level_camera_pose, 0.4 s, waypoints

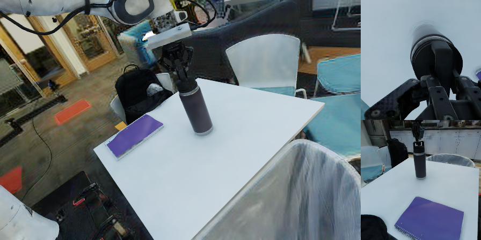R -99 295 767, -1 100 0, -100 -1 -4, 21. Camera 563, -19 52 83, 94 34 0
R475574442499600500400499496021

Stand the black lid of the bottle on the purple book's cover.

R476537442499600500400499496000
